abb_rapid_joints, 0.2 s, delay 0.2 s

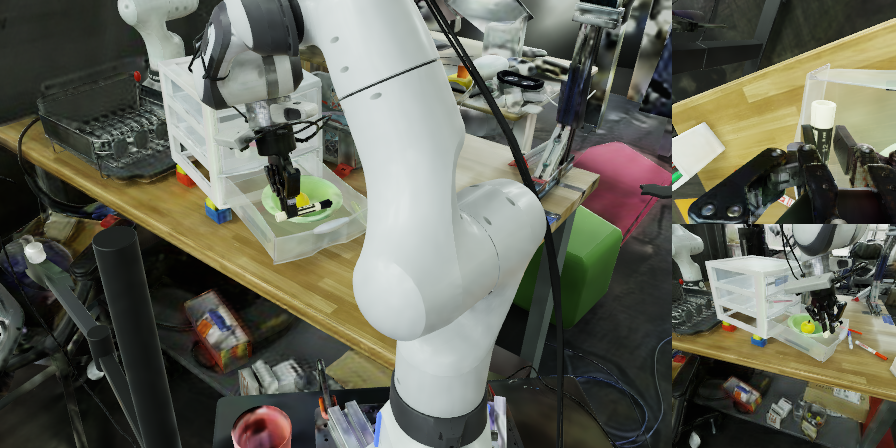R joints 40 32 -23 -104 10 114 78, 526 177 150, -31 -13 -94, 87 36 -33, 17. Camera -531 169 793, 84 -7 -54, -8 -100 0
MoveAbsJ [40.1,31.5,-23.1,-104.1,9.9,114.2,78.3], vmax, fine, tool0;
g_MoveTo 17.1;

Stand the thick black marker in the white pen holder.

MoveAbsJ [38.5,32.3,-22.5,-99.7,8.8,105.7,72.3], vmax, fine, tool0;
g_MoveTo 0.0;
